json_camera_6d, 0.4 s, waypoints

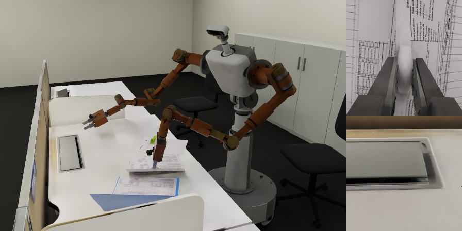R -588 68 2077, -87 48 -14, -33 -33 89, 83. L -94 251 1562, -24 92 32, -2 -34 94, 8. Base. Camera 858, 0 -94 -34
{"right": {"position": [-0.588, 0.068, 2.077], "rotation": [-0.379, -0.814, -0.441, -0.325, -0.329, 0.886], "gripper": 0.083}, "left": {"position": [-0.094, 0.251, 1.562], "rotation": [-0.970, -0.219, -0.104, -0.025, -0.336, 0.941], "gripper": 0.008}, "base": [0.000, 0.000, 0.000]}

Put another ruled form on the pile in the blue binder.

{"right": {"position": [-0.588, 0.068, 2.077], "rotation": [-0.379, -0.813, -0.442, -0.325, -0.330, 0.886], "gripper": 0.084}, "left": {"position": [-0.140, 0.337, 1.456], "rotation": [-0.969, -0.241, -0.045, 0.042, -0.342, 0.939], "gripper": 0.000}, "base": [0.000, 0.000, -0.001]}
